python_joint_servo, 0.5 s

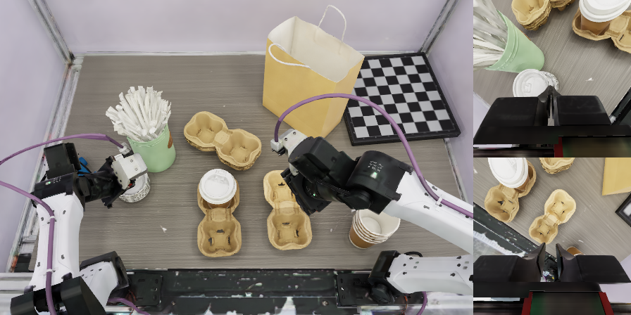R joints 57 65 65 -60 12 14, 155 -115 195, 44 30 -85, 63 -77 6, 24. L joints 18 54 35 -45 45 73, 226 279 115, 52 -57 -63, -84 -49 -24, 2. Camera -176 23 951, 49 0 -87, 0 -100 -1
right.servo_j([0.988, 1.129, 1.134, -1.052, 0.214, 0.241])
right.gripper.move(0.024)
left.servo_j([0.322, 0.944, 0.618, -0.777, 0.787, 1.275])
left.gripper.move(0.002)

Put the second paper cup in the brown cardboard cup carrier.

right.servo_j([0.918, 0.881, 1.048, -1.219, 0.289, 0.283])
left.gripper.move(0.001)
